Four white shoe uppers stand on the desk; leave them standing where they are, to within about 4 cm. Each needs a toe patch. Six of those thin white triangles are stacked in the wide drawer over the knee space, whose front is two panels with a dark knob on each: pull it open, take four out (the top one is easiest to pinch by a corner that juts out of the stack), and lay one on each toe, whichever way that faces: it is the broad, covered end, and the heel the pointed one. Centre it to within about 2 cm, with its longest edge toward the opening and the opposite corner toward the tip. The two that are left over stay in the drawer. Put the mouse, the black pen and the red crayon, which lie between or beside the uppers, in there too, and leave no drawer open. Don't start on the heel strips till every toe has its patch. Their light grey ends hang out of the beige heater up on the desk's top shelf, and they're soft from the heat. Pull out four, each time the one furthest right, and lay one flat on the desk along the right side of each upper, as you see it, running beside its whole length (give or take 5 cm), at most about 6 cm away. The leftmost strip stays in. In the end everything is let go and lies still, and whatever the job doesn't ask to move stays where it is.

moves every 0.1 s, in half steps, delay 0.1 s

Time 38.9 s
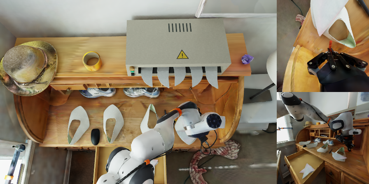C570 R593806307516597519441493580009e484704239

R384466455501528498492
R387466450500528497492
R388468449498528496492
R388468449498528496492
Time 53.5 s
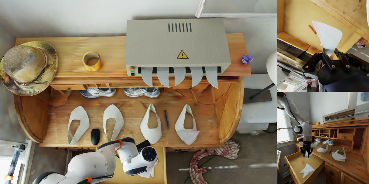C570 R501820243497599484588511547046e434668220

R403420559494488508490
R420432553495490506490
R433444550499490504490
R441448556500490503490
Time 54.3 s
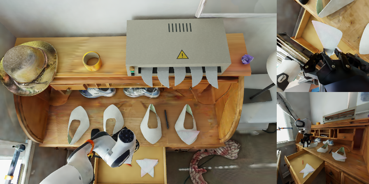C570 R475805257495598480579516559046e424661202

R430478570512488504490
R428482573514490505490
R422488577515490504490
R422490581518490503490
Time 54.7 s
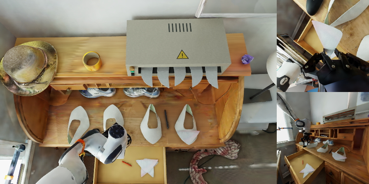C570 R465804264495598483574515565046e422660199

R422492581518490503490
R422492581519490504490
R424492581519490504490
R424492581518490503490
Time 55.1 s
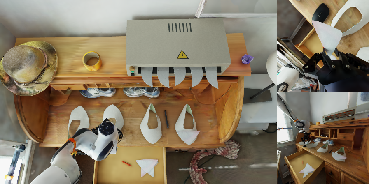C570 R453805273495599489569512571046e421661199

R427494580518490503490
R429496582515488504490
R433500582512488501490
R438504583510486500490
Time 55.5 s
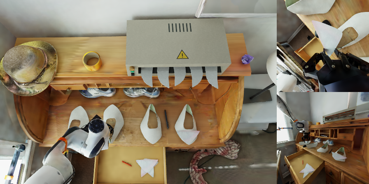C570 R440805281494600494564508576046e419662200

R442510584508486499490
R445518584505484496490
R446524582504482495490
R446528582499482494490
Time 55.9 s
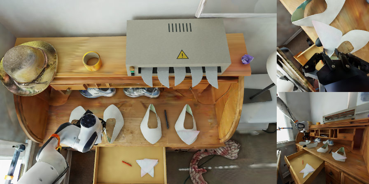C570 R430805291493600498559506580046e415665203

R444532578496480495490
R443534580495480496490
R441536578494480498490
R441538578494480498490
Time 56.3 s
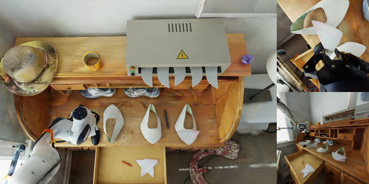C570 R420807300495600498552505585046e409671208

R440538577492480497490
R440540573492480497490
R455536556494484498490
R460532547495490496490
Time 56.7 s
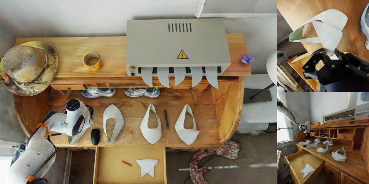C570 R411810310496600496546505589046e404678213

R464528538495494496490
R463522532494498498490
R464520528494500498490
R473520522494502498490
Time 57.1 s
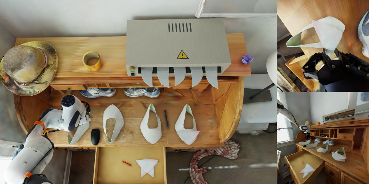C570 R406811315498600496543504590046e401683216

R480526517494502498490
R483530512494502498490
R483534510494502498490
R483534510494504498490
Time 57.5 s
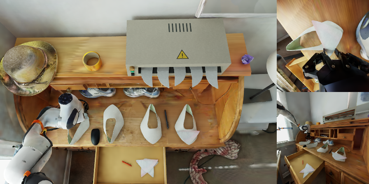C570 R403811317499600496544504590046e400686217

R481534508494504498490
R482532507494502498490
R486528505494502501490
R490526503494502501490e497522518
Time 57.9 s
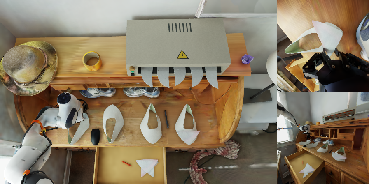C570 R402813319500600496545503589046e399688218

R493524500494502501490
R494522501
R494518501
R496516499
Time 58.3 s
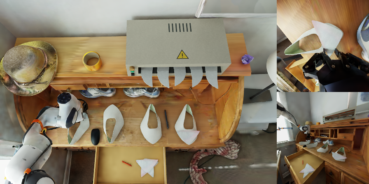C570 R401814319499600496546504589046e399689219

R496514499
R497508500
R497504500
hold
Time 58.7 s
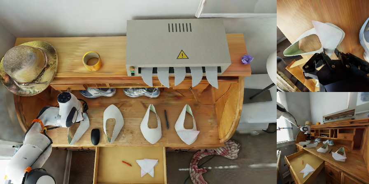C570 R401816319500600494545505589046e398690220

hold
hold
hold
hold
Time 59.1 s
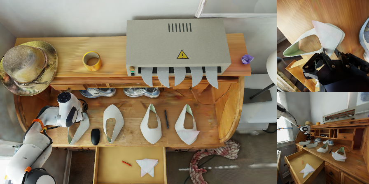C570 R401817319500600494546506589045e398691220

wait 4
R507496500
R513496502
R513496502
R509496502
R504496501500498500517
R501494498500496500517
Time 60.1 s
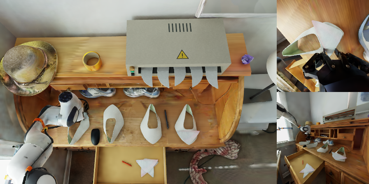C570 R402816320500600494547506588045e399691220

R501490498500496500517
R501484498500496500511
R502458474500490500507
R504432451502484501505
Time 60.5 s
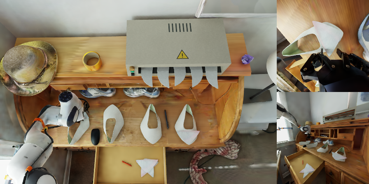C570 R402816320500600494547505588063e399690220

R510432437502468501505
R514444428502456501500
R518464429503446502512
R524478438507442500512
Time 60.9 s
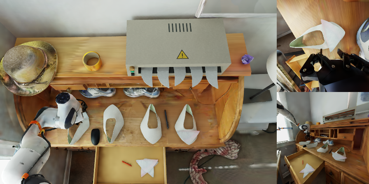C570 R402808315499600494534506594069e400683215

R528486443508440499510
R525488446508440499500
R524488448508440499500
R521486448510440500500
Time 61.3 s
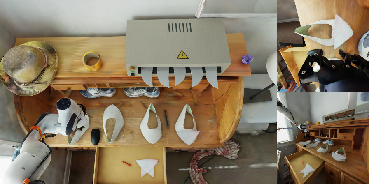C570 R406807308500600496507504600080e404677211

R520486450510438500500e557442468
R518486449510438500500
R516488449509438502500
R516488452509438502500
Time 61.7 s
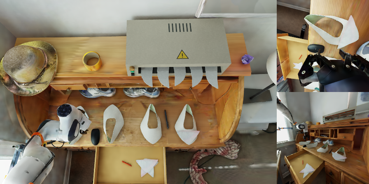C570 R409806303501600499478501598080e408671207

R516488452510438500500
R518490453510438500500
R516492452510438500500
R515494454510438500500
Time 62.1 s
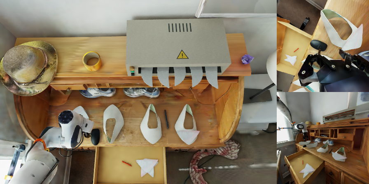C570 R412806297501600502451499587080e414666205

R514496455510438500500
R514498458510438497500
R513502462510438497500
R514506465510438497500
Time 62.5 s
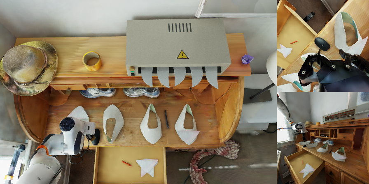C570 R414807291502600504428498569080e419663202

R514512468510438497500
R514514471510438497500
R515518474510438497500
R514518475511438496500
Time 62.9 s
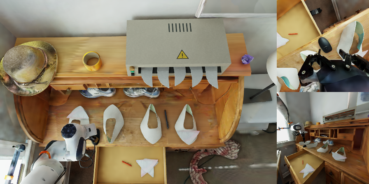C570 R416810286502600507411498546080e422662202

R515520476511438496500
R514522478511440496500
R510514483510456497500
R509512492508470499500
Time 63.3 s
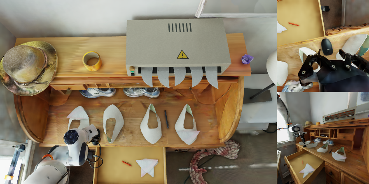C570 R418814283502599510402500519080e423662204

R504512498507480500500
R504514501507486500500
R506516502506488499500
R508520503507490498500
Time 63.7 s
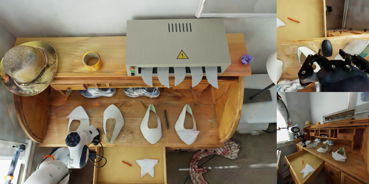C570 R417816281500599511400499509080e424662206

R509524504507490498500
R511526506505490496500
R512522504505492496500
R512514507505494496500
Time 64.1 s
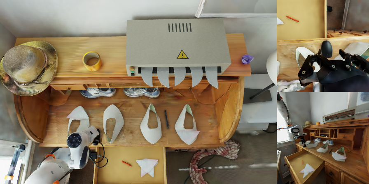C570 R417818281499599511400498506080e425663207

R508510509505496496500
R507506510505496496500
R506506509505496496500
R506506509505496496500
